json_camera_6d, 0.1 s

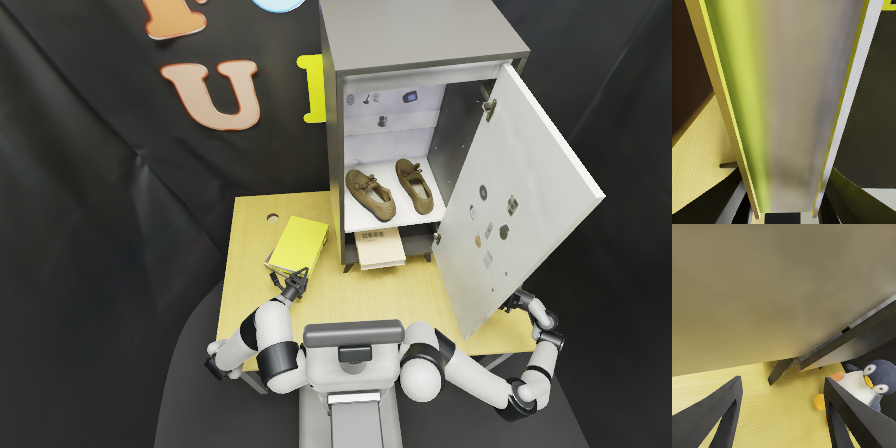R 490 199 1169, -77 -32 55, 30 -94 -14, 53. L -116 188 1412, 54 -70 47, -2 -57 -82, 35. Camera 1364, -3 -56 -83
{"right": {"position": [0.490, 0.199, 1.169], "rotation": [-0.564, -0.056, -0.824, 0.296, -0.945, -0.139], "gripper": 0.053}, "left": {"position": [-0.116, 0.188, 1.412], "rotation": [-0.843, -0.429, 0.323, -0.022, -0.573, -0.819], "gripper": 0.035}}

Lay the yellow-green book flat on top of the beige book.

{"right": {"position": [0.490, 0.199, 1.169], "rotation": [-0.563, -0.057, -0.824, 0.297, -0.945, -0.138], "gripper": 0.054}, "left": {"position": [-0.116, 0.186, 1.411], "rotation": [-0.843, -0.429, 0.324, -0.030, -0.564, -0.825], "gripper": 0.000}}
